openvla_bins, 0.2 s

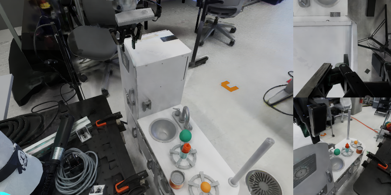R -79 -217 799, 0 69 72, -91 31 -29, 44. Camera 874, 0 -69 -72

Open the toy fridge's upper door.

130 139 142 127 127 130 128
